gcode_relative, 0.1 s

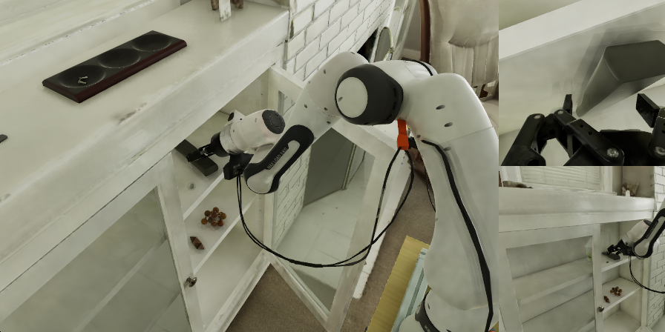R 770 -155 329, 76 5 -65, 14 96 24, 75. Camera 144 496 1088, 41 -62 -67, -83 -55 0

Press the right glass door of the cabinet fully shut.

G91 G1 X0.2 Y0.4 Z0.2 A0.0 B0.0 C0.0 S75.6
